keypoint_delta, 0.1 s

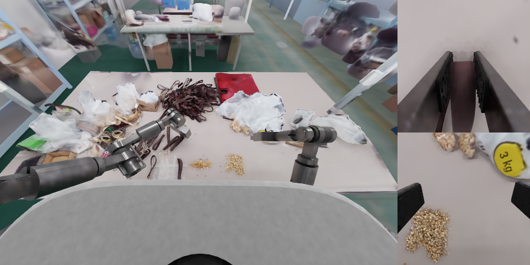R 381 644 415, -1 86 50, 100 1 0, 94. L -109 823 545, 12 98 16, 82 0 -58, 19. Base. Head 0 55. Camera 846, 1 82 58, 100 -1 0

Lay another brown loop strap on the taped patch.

R500500500 L500500500485499512517499490 B500500500
